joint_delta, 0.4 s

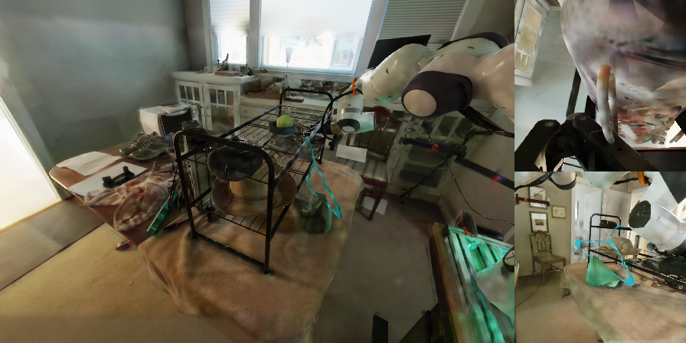R joints -10 56 -38 -85 136 134 -135, 726 -477 218, 92 -14 -36, 7 98 -20, 67. Camera 403 548 591, 43 -74 -52, -85 -52 2

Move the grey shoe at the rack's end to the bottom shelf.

R498504500503501501499461
